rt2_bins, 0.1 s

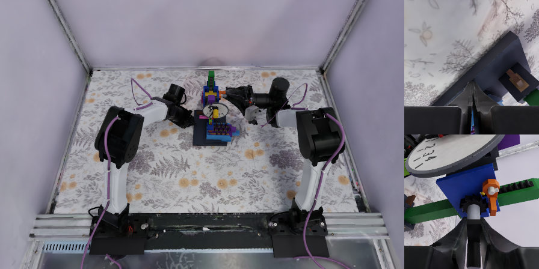R 432 -74 194, 2 100 0, 31 0 95, 16. L 423 61 28, 39 -30 -87, 70 -52 49, 0. Camera -192 20 958, 51 0 -86, -1 -100 0

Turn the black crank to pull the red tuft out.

0 128 128 129 127 142 128 253 128 128 128 128 128 128 255
